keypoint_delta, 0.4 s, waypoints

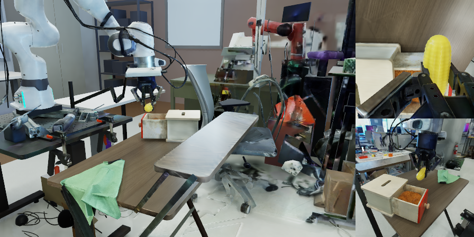R -123 264 1155, 6 100 -1, -100 6 6, 29. Camera 418, 0 26 97, 100 0 0

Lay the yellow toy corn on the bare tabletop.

R512527367457504506514498502
